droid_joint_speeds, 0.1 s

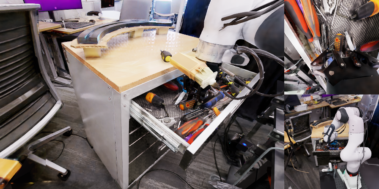R joints 0 23 19 -139 -21 159 147, 452 185 -103, 1 -1 -100, 94 -33 1, 28. Camera 341 602 201, 52 -62 -59, -74 -67 6

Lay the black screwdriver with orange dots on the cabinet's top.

[-0.10, -0.26, 0.13, -0.11, 0.22, -0.14, -0.16, 1.00]
